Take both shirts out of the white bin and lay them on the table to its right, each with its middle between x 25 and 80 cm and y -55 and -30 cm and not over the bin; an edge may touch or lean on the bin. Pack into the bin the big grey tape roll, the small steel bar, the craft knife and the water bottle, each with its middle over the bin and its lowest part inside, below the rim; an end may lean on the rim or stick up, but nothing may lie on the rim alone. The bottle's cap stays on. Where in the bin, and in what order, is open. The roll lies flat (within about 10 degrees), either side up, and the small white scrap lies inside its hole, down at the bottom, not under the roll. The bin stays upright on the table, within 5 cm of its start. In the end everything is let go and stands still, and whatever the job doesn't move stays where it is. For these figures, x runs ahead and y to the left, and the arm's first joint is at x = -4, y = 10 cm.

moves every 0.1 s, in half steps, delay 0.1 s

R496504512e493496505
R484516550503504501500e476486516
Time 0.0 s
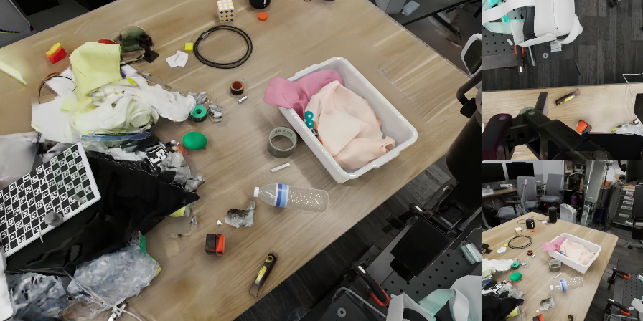C563 R551586263494595469418477448085e657524225

R470538606506506504500e452472535
R461564672510510504500e421458559
R465596733512512504500e393450588
R476580683507508501500e410460576
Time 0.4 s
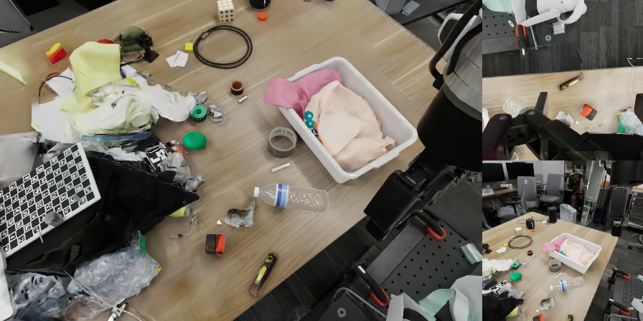C563 R548591278490596473416477451085e652521229

R489602708510506498500e398462599
R505622742516506498500e391470619
R506590692516504498500e416480595
R532618718516502496500e407488621
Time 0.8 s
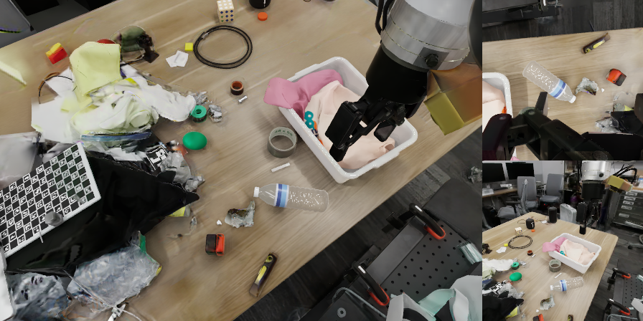C563 R547607309488597480413480454085e639516241

R560642737518500492500e405500641
R551610685517498493500e428504612
R576634694515498489500e424516631
R595648692517494489500e430528639
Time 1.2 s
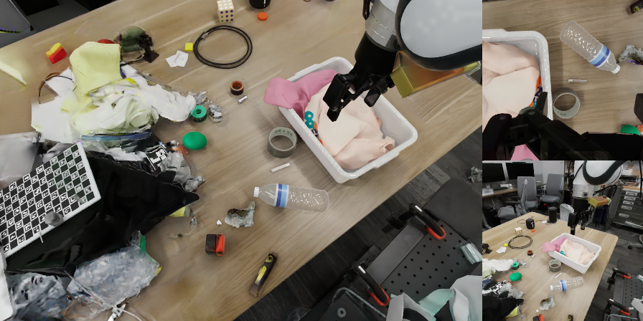C563 R556627339490599489412486455085e628515258

R617660694520492485500e436540648
R591620640512492488500e454534612
R587610615511492489500e463538604
R570588595510490492500e474536584
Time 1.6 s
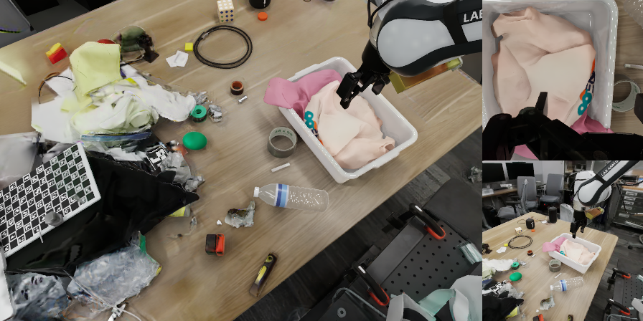C563 R573649362496600496412495453085e620519275

R552562574508490494500e483528563
R532536552507492495500e489520541
R515512535506494498500
R504496524504496498500
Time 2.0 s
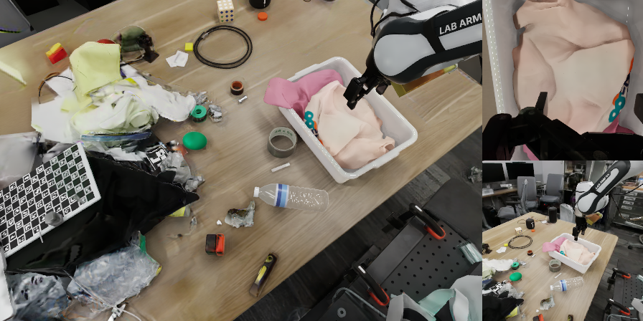C563 R581660370499600498413499451085e617523285

R500490522
R501490519
R502492516
R503494512
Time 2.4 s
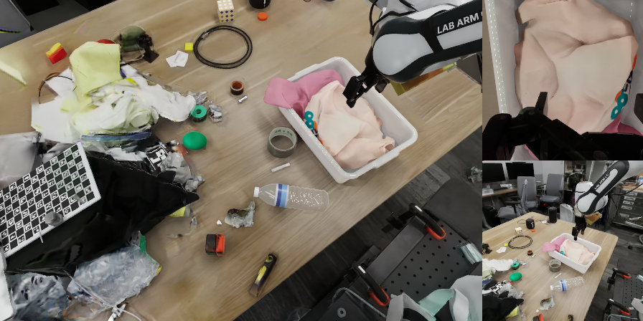C563 R580659372499600500413499450085e617523285

R505498507
R503500503
hold
hold
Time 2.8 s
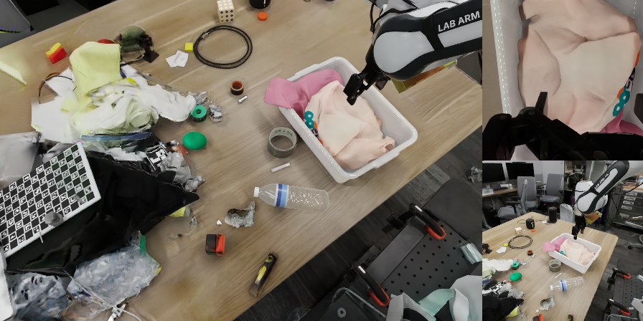C563 R581659373500600500414500450085e617524286

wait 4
R500518500
R501538502
R502566504
R502588510
R501582513
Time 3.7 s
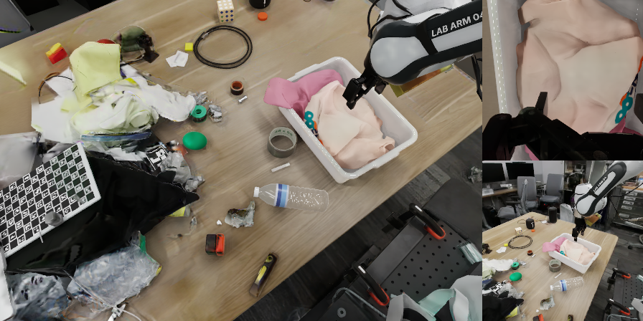C563 R581664373501600499414500449085e615525288

R499588513
R496590517
R495586515
R495586515
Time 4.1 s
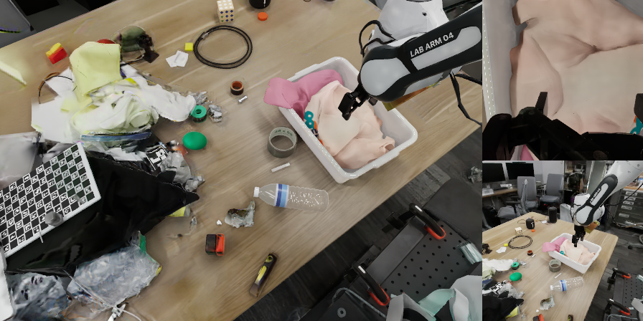C563 R582677373501600498414500449085e612530296

R495580513
R493570514504500505500
R492550512504502505500
R492540512504502505500
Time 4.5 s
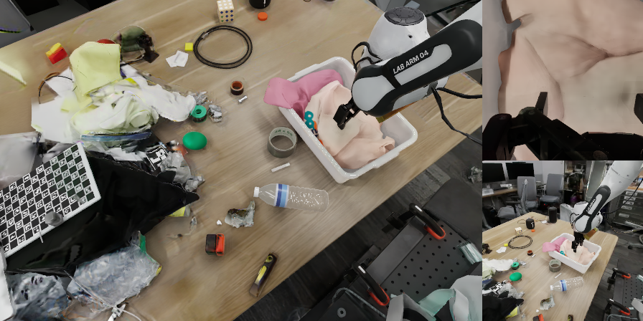C563 R583688373502600498414501449085e609536303

R494532511504502505500
R493528509504502505500
R492524508504502505500
R494522507504502505500
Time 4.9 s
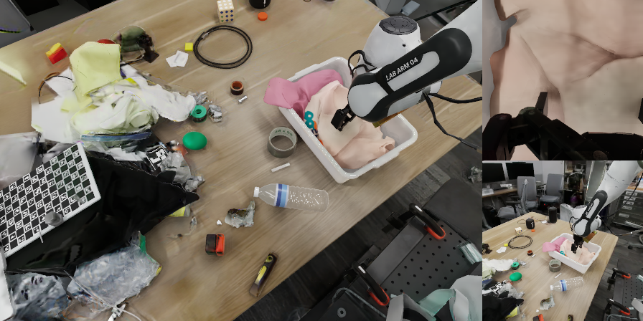C563 R583693374502600498414501448085e608540306

R494520507504502505500
R494520507504502505500
R494520507504502505500
R494518507504504505500
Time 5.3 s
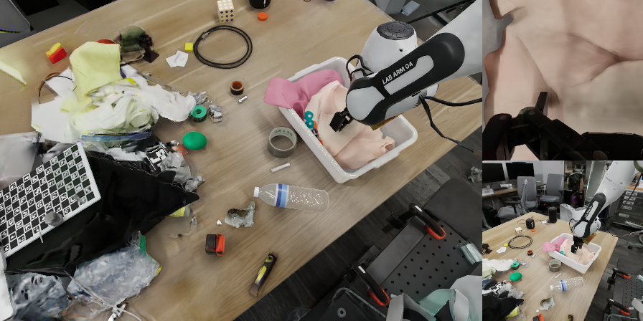C563 R582696374502600498414500448085e607542308

R494512507504504505460
R494508507504504505460
R494502507504504505460
R494500507504504505460
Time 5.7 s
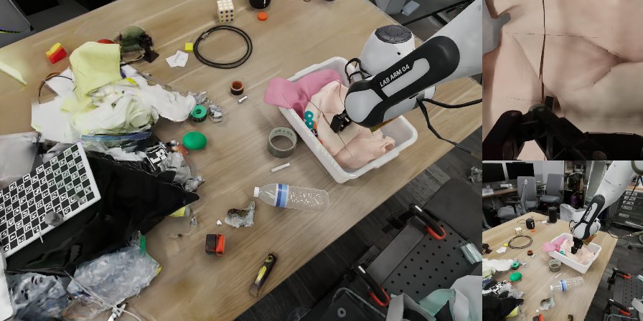C563 R582698374502600498415500448067e607543309

R496500506504504505460
R496500506504504505460
R497502503503502503460
R497502499503500501465
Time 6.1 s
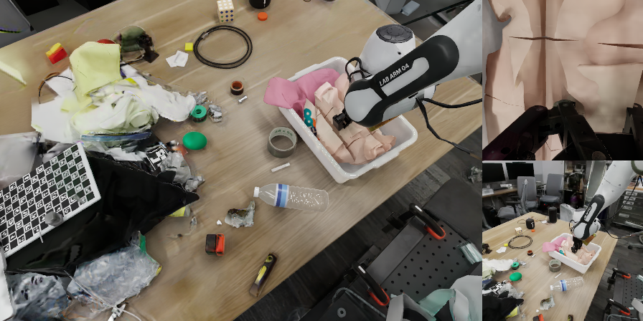C563 R582698375500600500414500449031e607543309

R498502496500500500475
R500502496500500500484
R502500495500500500488
R503500497500500500491
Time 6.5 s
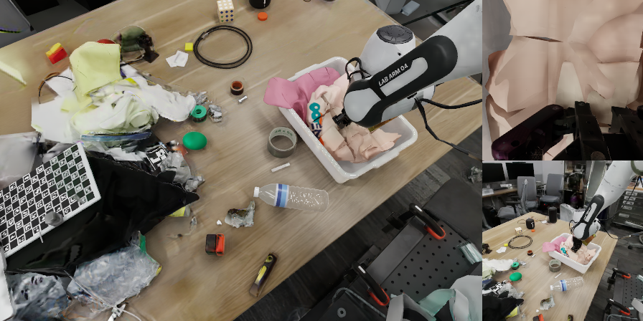C563 R581698375500600500414500449010e607543309

R505500496500500500491
R503500497499500498491
R503500497
R503500497
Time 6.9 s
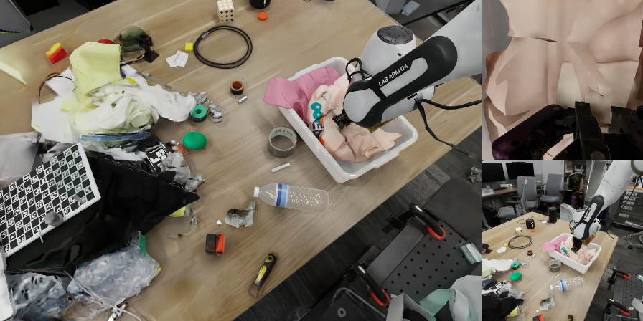C563 R581698375499600500414500449009e607543309

R503500497
R503500497
R503498497
R503498497
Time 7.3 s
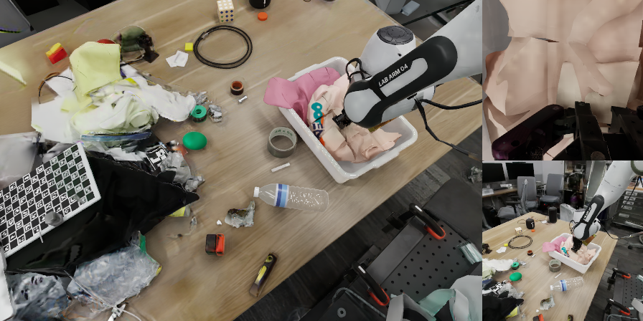C563 R581698375499600500414500449009e607543309

R503498497
hold
hold
hold
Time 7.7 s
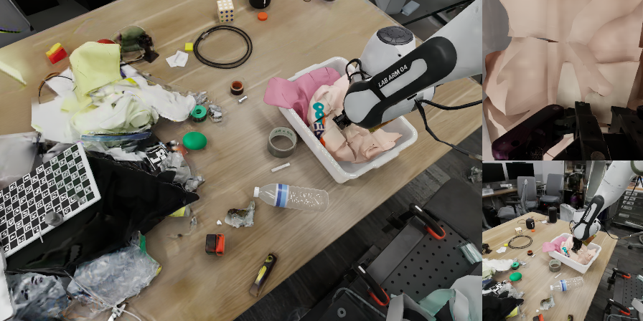C563 R582699375500600500414500449009e606543309

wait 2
R500474500
R500450500
R500408500
R498370501
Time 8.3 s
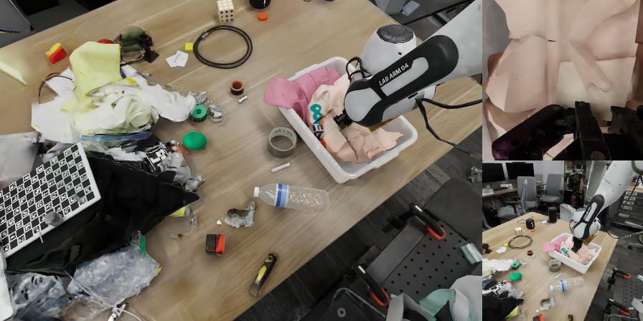C563 R582697375501600499414500449009e607542307

R497338499
R498322496
R500318496
R503320492
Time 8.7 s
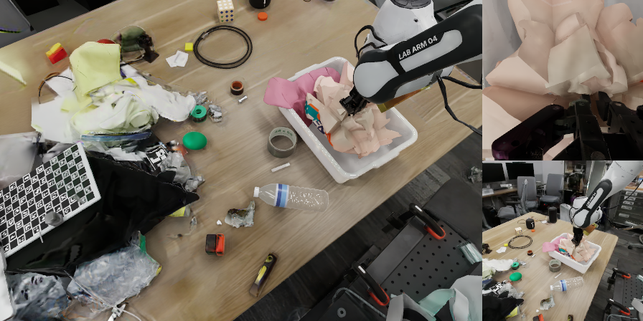C563 R581677376500600499414499450009e611532297

R507326495
R510332498
R527350508
R539364521
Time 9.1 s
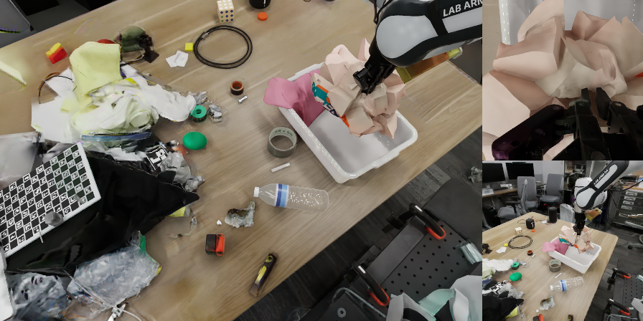C563 R582653375500600498414499449009e618523284

R557396537
R568420550
R569444551
R575464555
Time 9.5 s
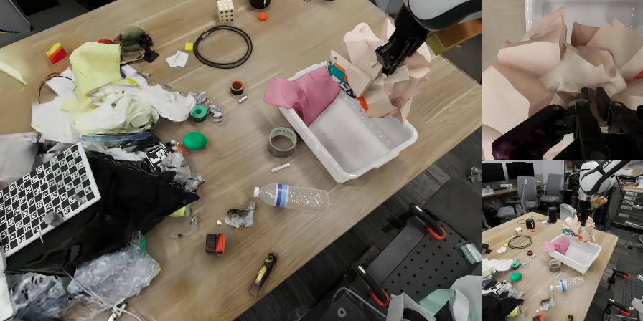C563 R590638377500600499413499451009e623519277

R577476561
R581480564
R561484557
R562488561
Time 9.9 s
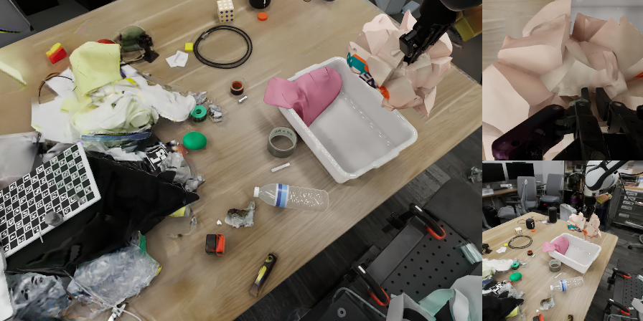C563 R602635382500600499413499451009e625519277

R564492565
R575494571
R559494564
R562494565
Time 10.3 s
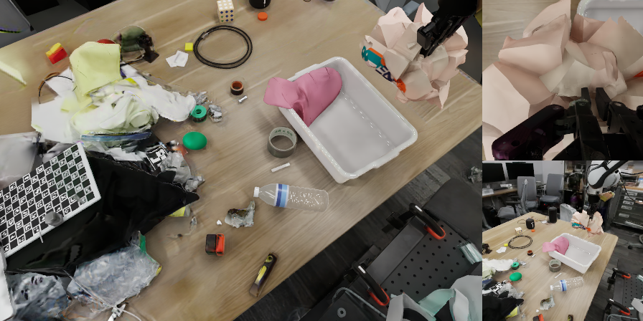C563 R612635387501600500413500451009e626520280

R563494567
R571494572
R557494563
R560496566
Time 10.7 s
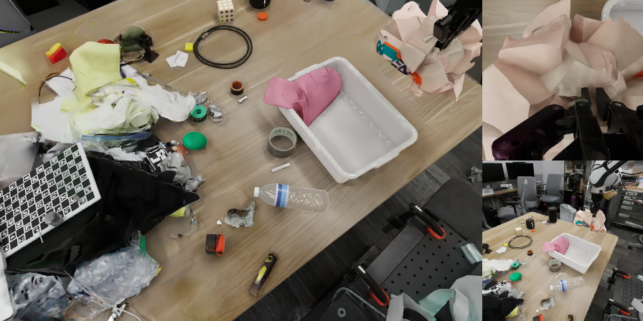C563 R623635393501600499413501451009e627521284

R563496567
R571496572
R557496565
R560504566
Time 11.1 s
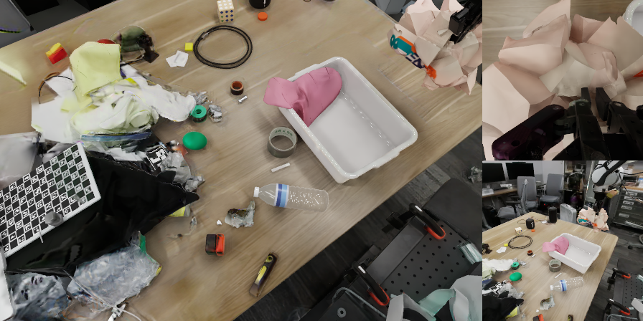C563 R633635398501600499413501451009e628523288

R561512570
R569518573
R555516564
R554530562
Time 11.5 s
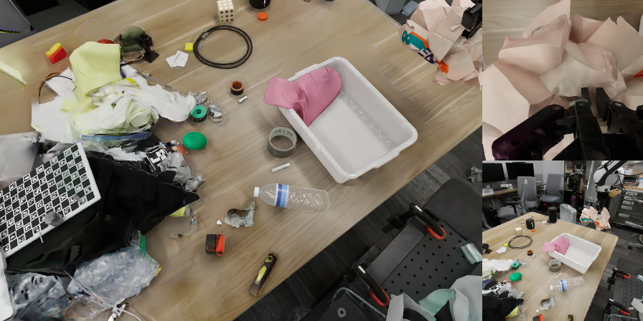C563 R643636404501600499413501451009e629526293

R551542561
R549548562
R547566561503496503492
R541578561505496502492
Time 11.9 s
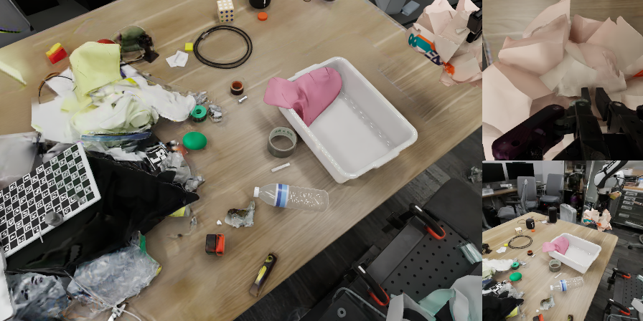C563 R650642407501600497413500451009e630530300

R535590559508496503492
R522568554508498503492
R514570548508498503492
R506572545508498503492
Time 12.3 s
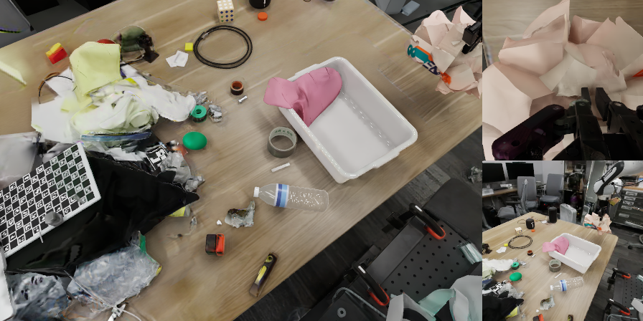C563 R655654409501600497413500450009e631536307

R503584544508496503492
R503568540508496503492
R503576540508498503492
R503580540508498503492
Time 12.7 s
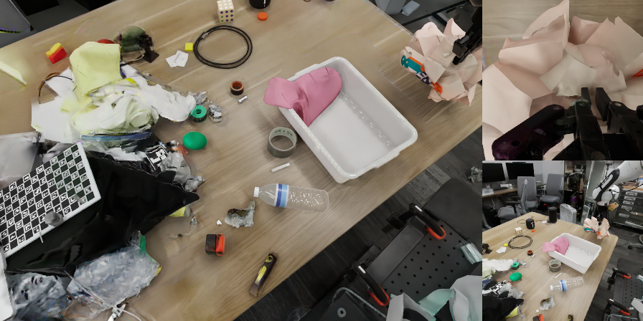C563 R656665410502600497413500450009e631541312

R501590539509498505492
R501572539509498505492
R503574538509498505492
R503570540508498503492
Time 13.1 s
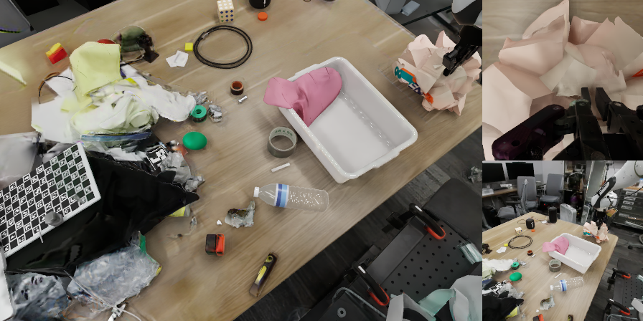C563 R656677410502600497413500450009e631546316

R502568540508498503492
R501564539509498505492
R500554537509498505492
R501546534509498505492
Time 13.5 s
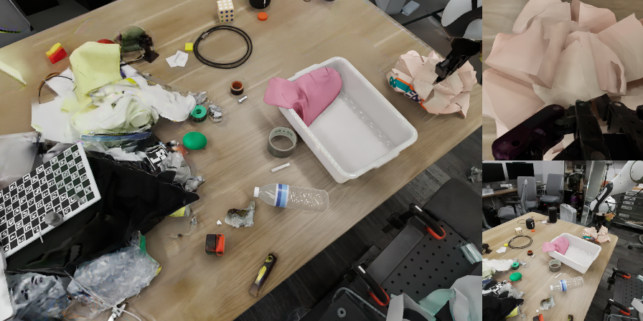C563 R656685411502600497413500450009e631551319

R502546530506498504492
R499544529506498504492
R499544529506498504492
R498544527507498506492
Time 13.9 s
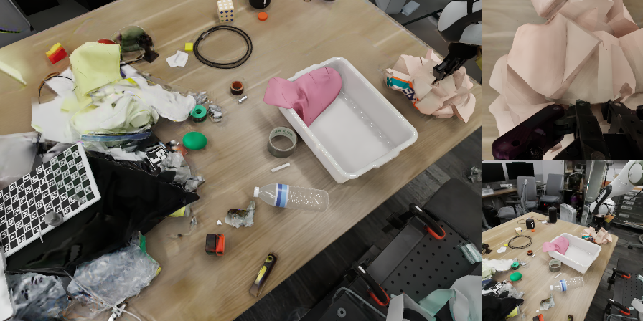C563 R656689412502600497414501450009e632553321

R497544525507498506492
R498548522505500507492
R498544520504500505492
R498538522506498504540
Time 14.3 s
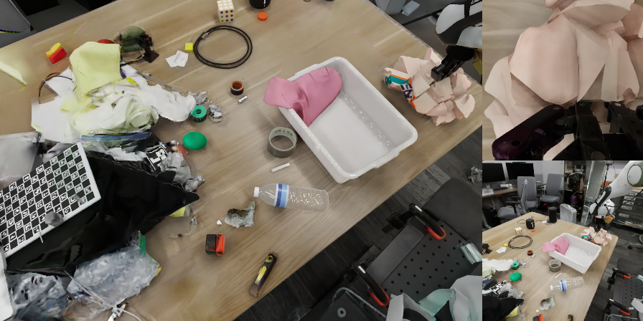C563 R656691412502600498414500450009e632555322

R496526528506498504540
R496518528507498506540
R497512529509498505540
R498510531509500505540
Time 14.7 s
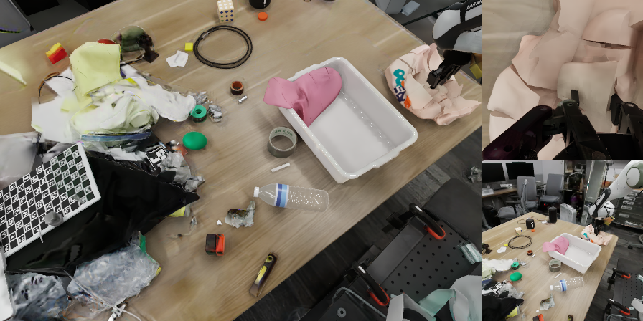C563 R656694411502600497414500450033e632556323

R500510526506500504540
R501508517503500503539
R502506510503500501530
R500502504500500500521
